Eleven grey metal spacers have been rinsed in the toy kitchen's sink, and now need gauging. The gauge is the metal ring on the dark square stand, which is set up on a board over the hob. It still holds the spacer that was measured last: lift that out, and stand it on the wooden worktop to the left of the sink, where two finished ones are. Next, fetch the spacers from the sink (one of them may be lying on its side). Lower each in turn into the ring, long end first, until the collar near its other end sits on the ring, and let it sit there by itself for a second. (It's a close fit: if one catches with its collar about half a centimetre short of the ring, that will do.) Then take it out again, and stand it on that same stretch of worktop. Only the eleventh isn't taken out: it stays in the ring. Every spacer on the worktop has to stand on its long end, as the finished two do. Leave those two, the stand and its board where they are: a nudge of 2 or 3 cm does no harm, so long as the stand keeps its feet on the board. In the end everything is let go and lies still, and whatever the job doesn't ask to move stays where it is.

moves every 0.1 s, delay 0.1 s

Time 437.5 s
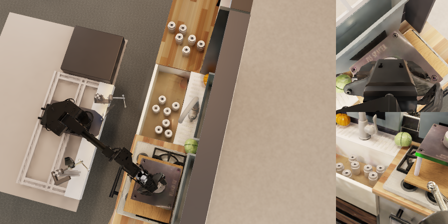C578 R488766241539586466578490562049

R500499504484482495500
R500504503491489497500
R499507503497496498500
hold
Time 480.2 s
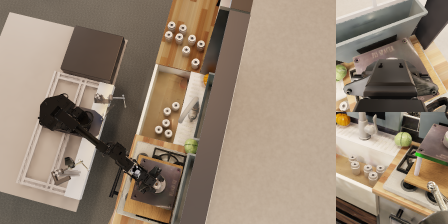C578 R488763243550578463561498579034

R506473526497495497490
R508482545497493497490
R512494565498489497490
R515504577499485497490
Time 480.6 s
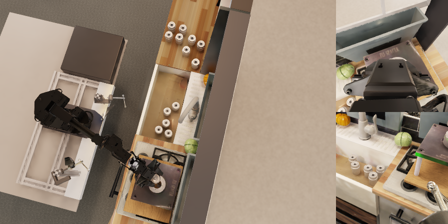C578 R488757251552577463559499581034

R515508579499483497490
R514510579499481498490
R514510579499480497490
R513511580499480497490
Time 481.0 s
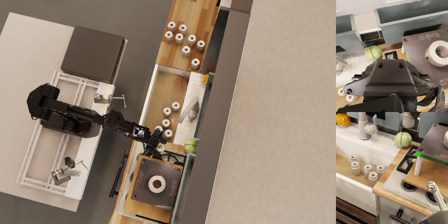C578 R493764281557578474542499591034

R512512581499479497490
R511513581499478497490
R510516581500478498490
R509518581500478500490
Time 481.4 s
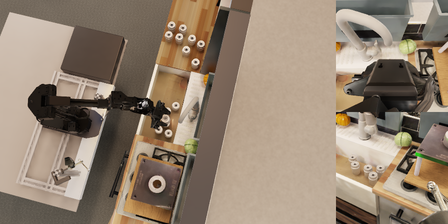C578 R498769307564576488520499598034

R508517581500478500490
R508515581500478498490
R508514581501479498490
R507515582501479499490
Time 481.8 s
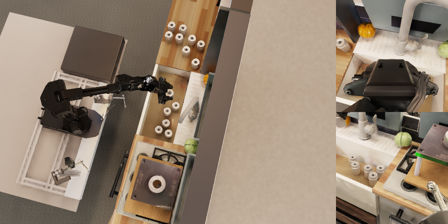C578 R502777334564577503496500600034

R506515581501481498490
R505515581501482498490
R503516579501483499490
R502517576501484499490
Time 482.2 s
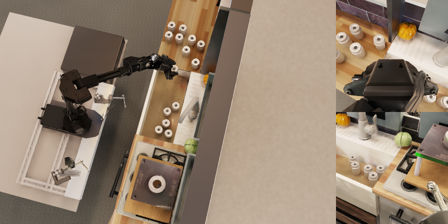C578 R506782357563577514478500598034

R500520569501486499490
R499522563501488500490
R498524547500491500490
R498522534501494499490
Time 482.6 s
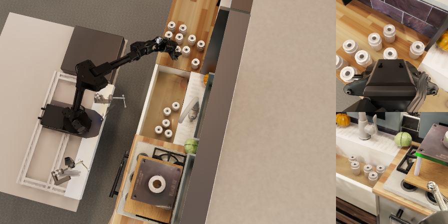C578 R509792381560577524463499593034

R496521519500496499490
R496517513500497499490
R495506510501498499490
R495499510502498498490
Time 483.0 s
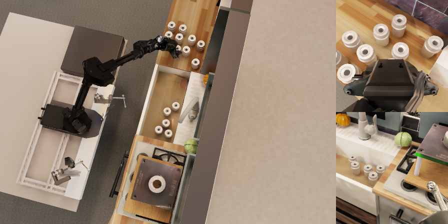C578 R509800382558578523462501593034

R496495511502497498490
R495495511502497498490
R494495510502497498490
R495496509501497499490
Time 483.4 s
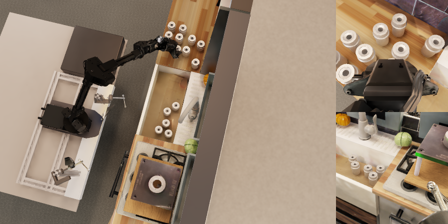C578 R509800383559577524462500592034

R496496507
R498496504
R499497502
R500497501
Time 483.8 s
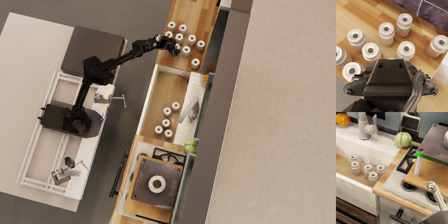C578 R508800385559577525460500592034

R500497501
R500498501
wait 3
R500500500501500500514
R500500500500500500506
hold
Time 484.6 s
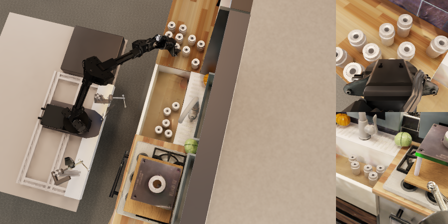C578 R508798386560576526460500592042

R500504499
R499507498
R498505499
R499505499
R499493498500501501500
R497480498500502502500
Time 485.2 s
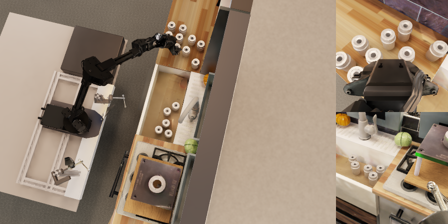C578 R508797386560576526460499592040

R499478484499505501500
R502475472500508498500
R500488451499514498500
R499504433498520500500
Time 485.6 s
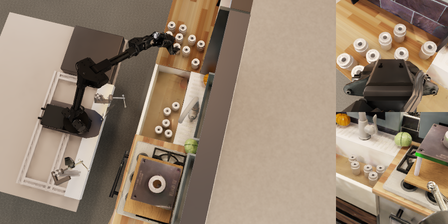C578 R505790379562576521468500595040

R501512423498525501500
R503513419499528501500
R501515419498530500500
R499516419498531500500
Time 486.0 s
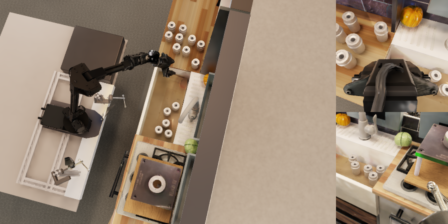C578 R503796353564576498502501600040

R498517419497531501500
R498516418498532501500
R497516418498531501500
R495517418498530501500
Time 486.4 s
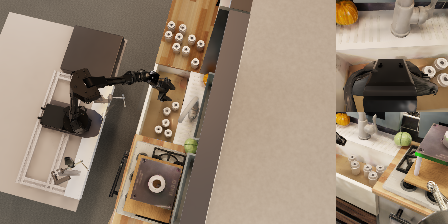C578 R502802326558577472540503592040

R495518422498527501500
R494520427499524502500
R495525440499519502500
R496527451499515501500
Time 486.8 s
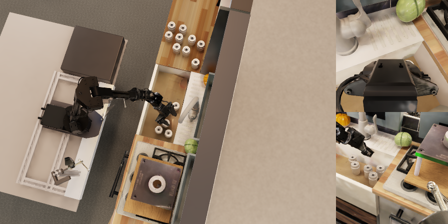C578 R501808302548575456565503576040

R496525470500509501500
R496521483500505502500
R497513490500503502500
R497507492
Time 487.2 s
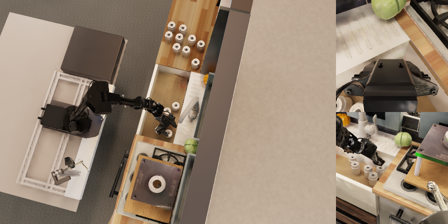C578 R500815297545576452569505572040

R499502492
R499502492
R498502492
R498502492
R500501494
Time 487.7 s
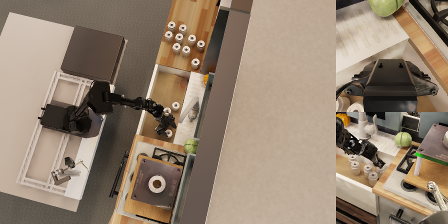C578 R500815296544576452570504572040

R500501496
R499501498
hold
hold
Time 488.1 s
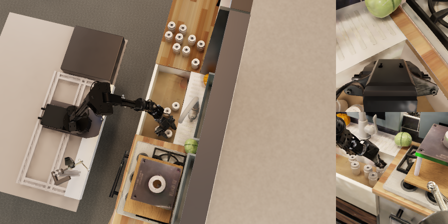C578 R500816295544576452571504571040

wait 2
R498506500
R496513499
R496516500
R498515501
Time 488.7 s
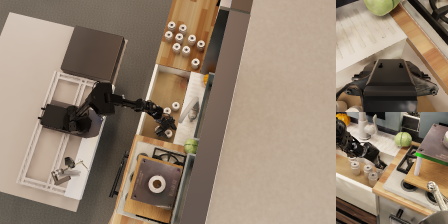C578 R499819295544576452571504571040

R499509500
R500503501
hold
hold
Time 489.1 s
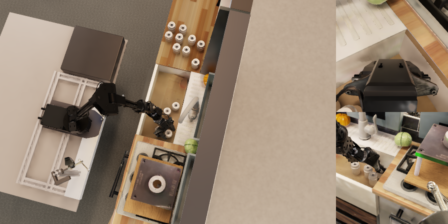C578 R499822294543576451571505570040

R500500501500499500460
R500500501500499500460
R501499501500500499471
R501499500500500499472
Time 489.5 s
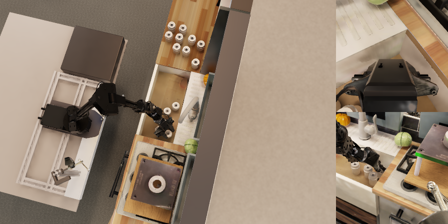C578 R499821295543576452571505571029

R500500500500500500472
R501486499499501500490
R501473497499502499490
R502462497
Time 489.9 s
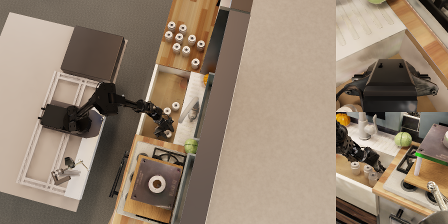C578 R498820295541577452571506570029

R504453498500501497490
R503452498500501497490
R502453497500501497490
R501451496500501497490
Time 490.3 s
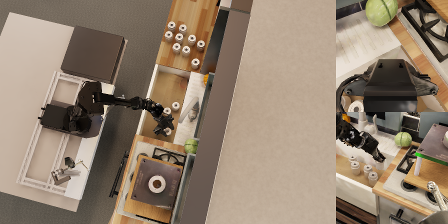C578 R498807295541578452571506570029

R501449495500501497490
R500440485500500495490
R500432475500498494490
R497429464500499493490
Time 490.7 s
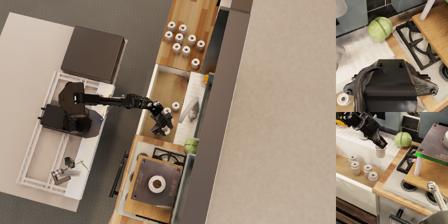C578 R497789292541578453568508573029

R495430459500500493490
R493433454499500493490
R492436451499499492490
R490442444499499492490
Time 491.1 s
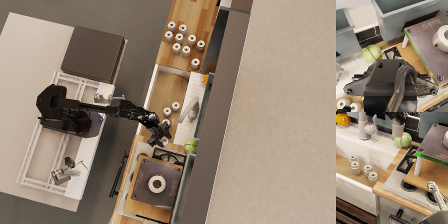C578 R495764277548577457563504577029

R488448438499500493490
R486464433498501494490
R485477430498502494490
R486496442499503495490
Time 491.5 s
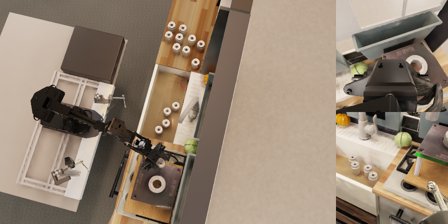C578 R492752258553574460559501581029

R489510452499504496490
R493514474
R496515489
R499506497
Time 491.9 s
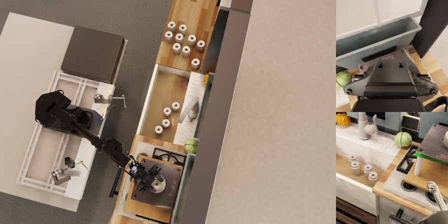C578 R489756243555572458561500579029

hold
R500496499
R500496499
R500495498
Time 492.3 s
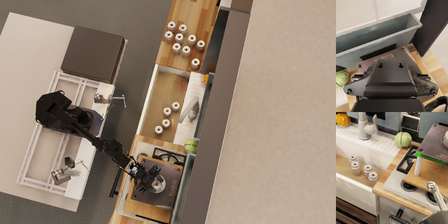C578 R489758243555573458561500579029

R500496498
R500497499
R500497499
R500498500
R500498500
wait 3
R499503502499499500490
R499507504
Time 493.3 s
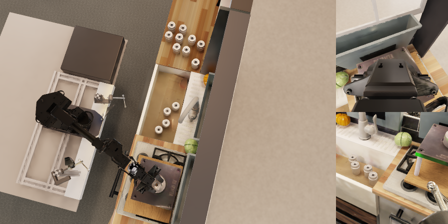C578 R489757243555572458561500579029

R497511504501499501490
R498513503502499502490
R498513503502500503490
R498516502502500504490
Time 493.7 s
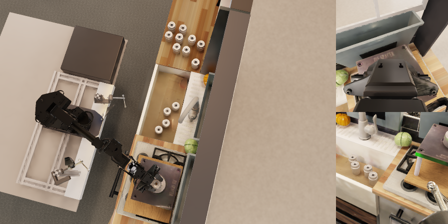C578 R488760244556572458560500580029

R497518502502500504490
R497519502502500503490
R497523502502500504490
R497525503502500504490
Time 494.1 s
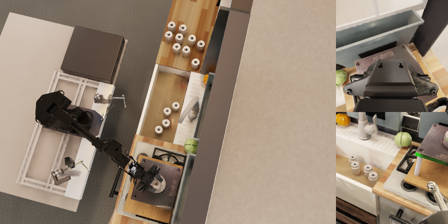C578 R488762243556571458561500580029

R497523503502500504490
R497522503502500504490
R497518503502500504490
R496515504502499504490
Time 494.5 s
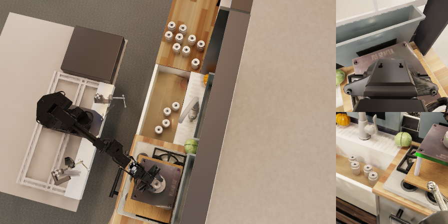C578 R488765243557570457561500579029

R496514503502499505490
R497515503503500505490
R497513503502500504490
R497513504502499504490
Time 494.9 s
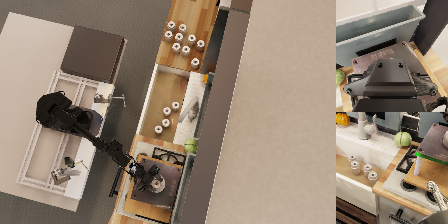C578 R488765243557570456561500579029

R497512503502499504490
R497509502502500503490
R497508502502500503490
R498507502
R498506502
R498506502
R498505501
R499504501
R499504501
R499504501
R499502500
R499502501
R499502501
R499502501
hold
R499503501
R499502501
hold
R499502500
R499502501
R499502501500500501521
R499502501500500501521
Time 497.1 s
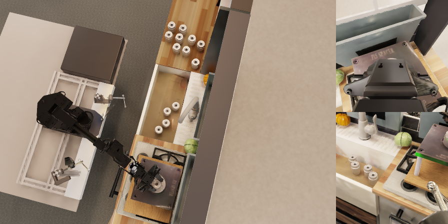C578 R488766243556571457561501580031

R499503501501500501518
R505493498499500496500
R506492499499500496500
R505493498499500497500
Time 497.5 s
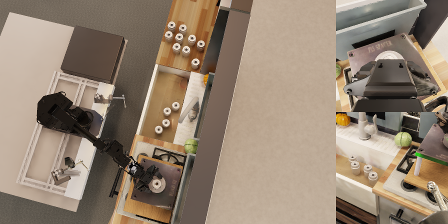C578 R486769244553574458561501579048

R505495499
R506492497
R507489495
R506492496501500499500
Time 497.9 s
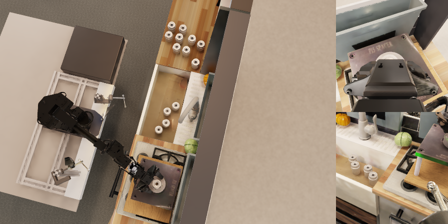C578 R487769243553574459561501579049

R505495497503501500500
R504495497502501500500
R504496498501501500500
R504496498
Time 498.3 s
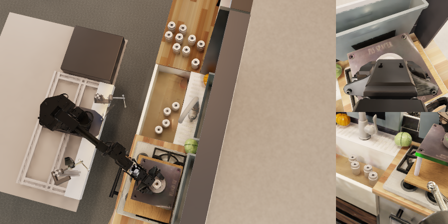C578 R487769243550577461561500579049

R504495498
R503495499
R503495499
R503495498
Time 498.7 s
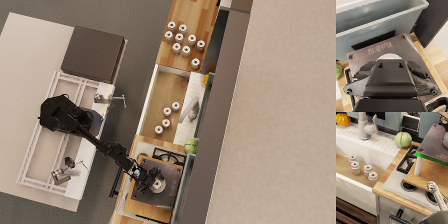C578 R488769243550578461561500579049

R503495499
R502496499
R501497499
R501497499
R500497500
R500497500
R501498500
R500498500
hold
R500499500500500500460
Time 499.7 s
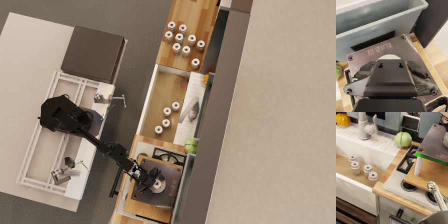C578 R488769242550577461562500579049

R500499500500500500460
R500499500500500500463
R499499500500500500467
R500500500500500500467
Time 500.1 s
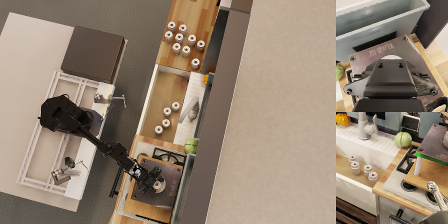C578 R489769243551577461562499579034

R500500500500500500467
R500488499499500499490
R501477500498499497490
R502471500498499497490
R502468500498500497490
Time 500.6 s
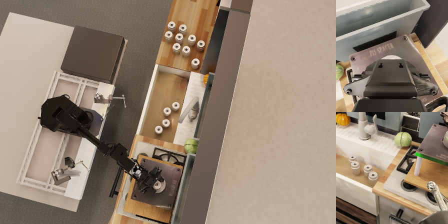C578 R489767243549578463561499579034

R502465504497499497490
R501466507497497498490
R503474526497494498490
R506482545497492497490
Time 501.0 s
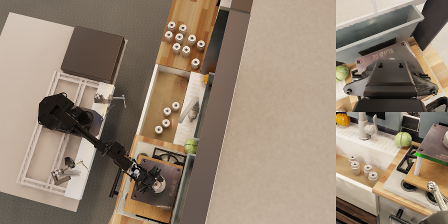C578 R488758244550578462561500579034

R509496565498486497490
R512506576499481498490
R512511577499480498490
R512512577499479498490
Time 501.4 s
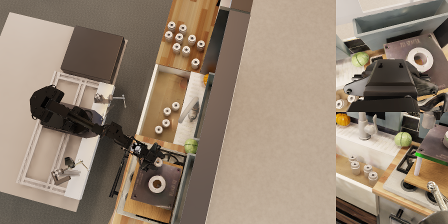C578 R491760265555578470548500588034

R512512578499477497490
R512513578499475498490
R512514578499475498490
R512515577500475498490
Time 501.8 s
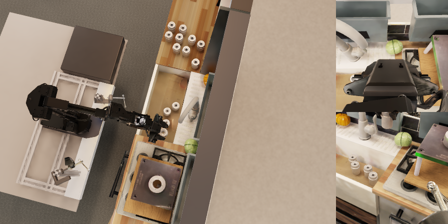C578 R495767292563577486522500597034

R513519578500474499490
R513520577500474500490
R514519577500475500490
R516516577501476499490
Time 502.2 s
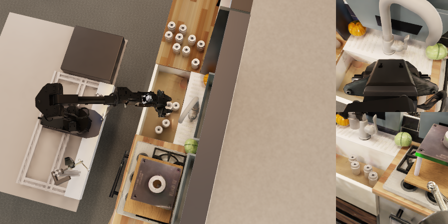C578 R501776321563577508488499599034

R517516577501477498490
R516517576500478498490
R515518573500480499490
R515517572501482499490
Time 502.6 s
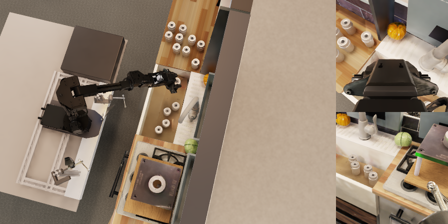C578 R509783347559577525462499593034

R514519565501484498490
R511522560500486499490
R507524543500490499490
R504524530500493499490
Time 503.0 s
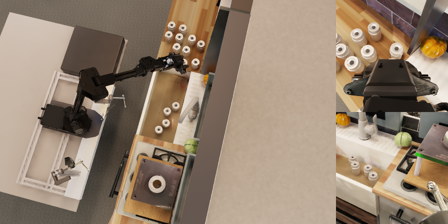C578 R515792367554577535447499585034

R500521517500496500490
R499516509
R498506507
R498498507
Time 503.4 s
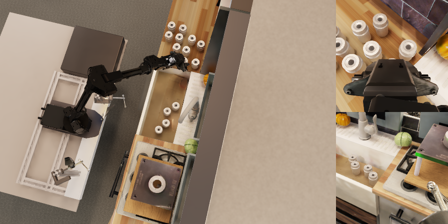C578 R516800369553577535446499584034

R498496506
R497496507
R497496507
R498496506
R498496505
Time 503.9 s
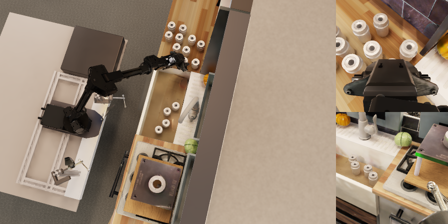C578 R516800370553577536445499584034

R499497503
R500497501
R500498500
R500498500
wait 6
R500500500500500500515
R500500500500500500515
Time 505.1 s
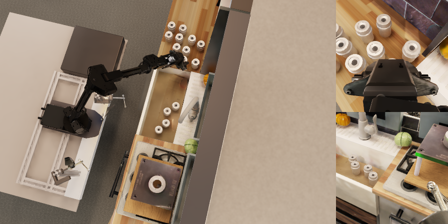C578 R515800371553577536444499583034

R500500500500500500513
R499504500
R499505500
R499505499
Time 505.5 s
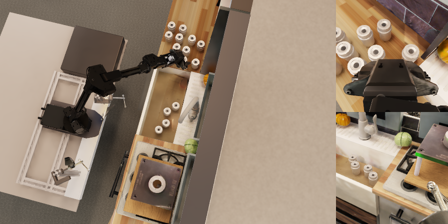C578 R516797371554575537444499583047

R499503500
R499493498499500501500
R499484495499501502500
R498479487
R497475480
R494487463
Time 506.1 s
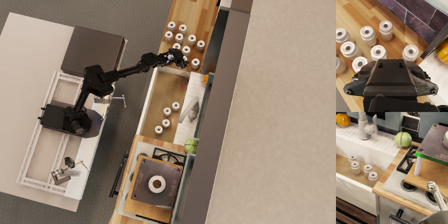C578 R513791371553576538442499582047

R491504448501502501500
R494512441501505501500
R497511442501506501500
R496511448501505501500
